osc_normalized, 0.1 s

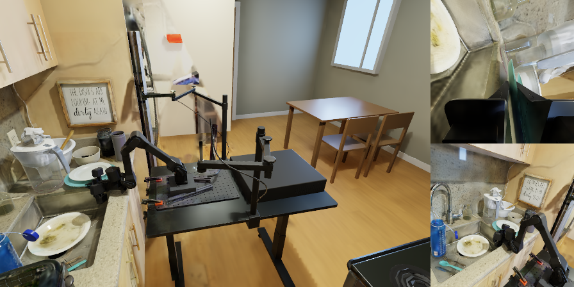R 494 -37 195, 93 -34 -11, 0 -31 95, 5. Camera 62 1079 936, -21 -87 -45, -97 23 0

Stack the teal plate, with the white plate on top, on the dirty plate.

[-0.003, -0.002, -0.004, 0.000, 0.000, 0.000, 1.00]
